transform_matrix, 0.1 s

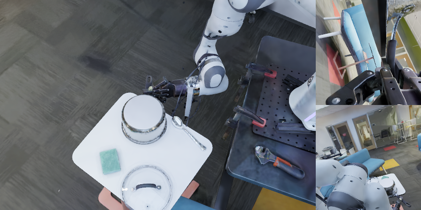R 574 24 -6, 85 52 7, 7 -25 96, 13. Camera 313 594 974, 17 -47 -87, -94 -34 0
matrix: -0.518 0.073 0.852 0.574 0.817 -0.252 0.518 0.024 0.253 0.965 0.071 -0.006; gripper: 0.013

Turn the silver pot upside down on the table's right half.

matrix: -0.517 0.082 0.852 0.573 0.818 -0.247 0.520 0.024 0.253 0.966 0.060 -0.007; gripper: 0.000
